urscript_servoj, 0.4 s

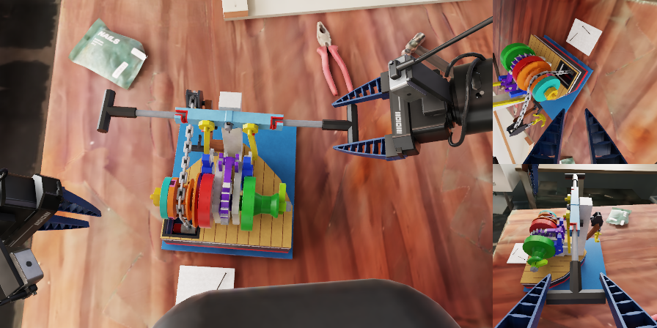R joints -40 -82 27 -98 46 -64 19, 394 -169 245, 13 82 -55, 99 -12 5, 66. L joints -51 105 -52 -118 -44 -57 55, 296 221 192, 1 -59 -81, -35 75 -56, 27. Camera 134 -7 775, 37 -3 -93, -7 -100 0
servoj([-0.7029, -1.4316, 0.4666, -1.7026, 0.7944, -1.1252, 0.3320]) # right
rq_move(88) # right
servoj([-0.8833, 1.8270, -0.9110, -2.0551, -0.7699, -0.9904, 0.9618]) # left
rq_move(188) # left

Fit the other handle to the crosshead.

servoj([-0.6560, -1.3447, 0.5207, -1.6875, 0.9026, -1.0759, 0.2968]) # right
rq_move(125) # right
